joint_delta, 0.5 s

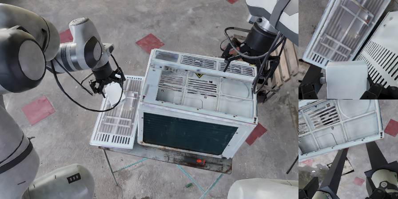R joints -4 -25 1 -131 12 94 22, 364 -242 555, -19 21 -96, -48 -87 -9, 88. L joints 29 22 -34 -128 -1 139 -26, 507 188 270, -13 -23 -97, 39 -91 16, 79. Camera -114 30 1152, 55 0 -83, 0 -100 0

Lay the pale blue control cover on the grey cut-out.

R494678497617625374653500 L631385361507215404836459
